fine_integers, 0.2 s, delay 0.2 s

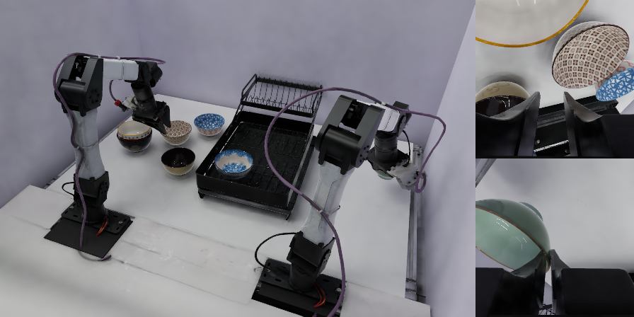R 409 -433 110, 30 -21 -93, -72 59 -37, 6. L 378 285 107, 26 1 -97, 97 2 26, 30. Camera -584 -359 820, 75 29 -60, 36 -93 0
40910,-43262,11021,-12627,26339,-4860,593,37815,28472,10654,20670,21014,2780,3037

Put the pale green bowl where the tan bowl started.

40824,-43455,10025,-12721,26595,-4852,0,37955,28339,10849,20691,20891,2804,3062
